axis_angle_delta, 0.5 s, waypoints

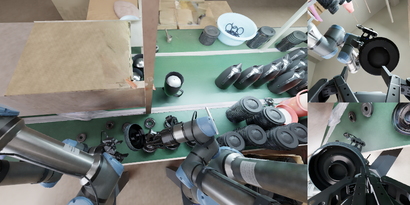R 228 1 258, -6 80 -60, -52 -54 -66, 3. L 214 109 219, 0 -87 50, 82 28 50, 71. Camera 162 -2 896, 40 -9 -91, -10 -99 5

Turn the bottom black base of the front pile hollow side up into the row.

right rotation: -0.70 0.71 0.09 0.1; gripper: 0.0
left position: 6.1 20.4 -13.3; rotation: 0.92 -0.38 -0.07 58.9; gripper: 7.2
